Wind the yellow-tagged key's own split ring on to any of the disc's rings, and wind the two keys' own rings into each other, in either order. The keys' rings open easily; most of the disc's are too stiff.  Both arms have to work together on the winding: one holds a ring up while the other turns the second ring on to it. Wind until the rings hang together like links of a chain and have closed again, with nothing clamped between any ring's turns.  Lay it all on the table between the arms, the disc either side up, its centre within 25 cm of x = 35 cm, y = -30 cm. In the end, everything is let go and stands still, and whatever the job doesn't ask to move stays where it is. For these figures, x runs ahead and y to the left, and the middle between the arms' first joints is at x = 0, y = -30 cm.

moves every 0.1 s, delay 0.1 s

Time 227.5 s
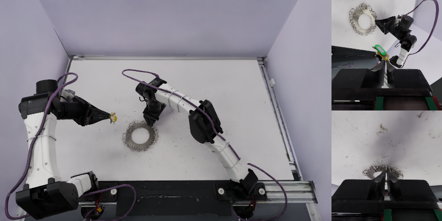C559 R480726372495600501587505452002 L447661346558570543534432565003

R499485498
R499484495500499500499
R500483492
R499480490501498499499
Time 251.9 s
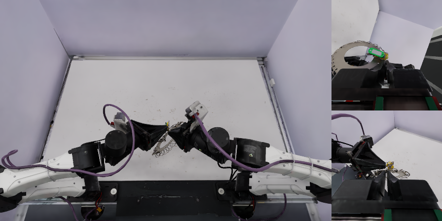C559 R502656329425525561566522572002 L498655332565523572498405532003

R503499501
R503499501
R503499501
R503499501
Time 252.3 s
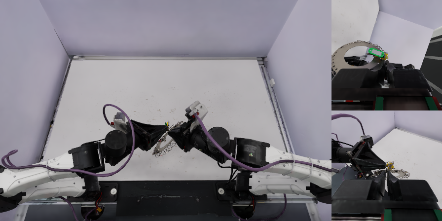C559 R502656329424525560565523572002 L498655332565523572498405532003

R502500501
R502500501
R501501502 L500502500
R501502502
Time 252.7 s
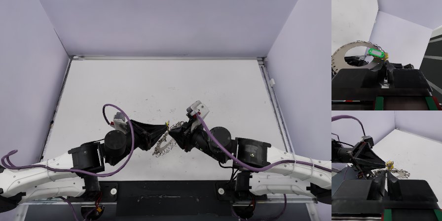C559 R502655329424525560565523572002 L498655332565522573497405531003

R501502502
R501503502
R501503501
R501503501
R501503501
R500503501
R501503501
R500502501
R501502501
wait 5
R501501502501499500499
R501501502501498501499
R501501502500497501499
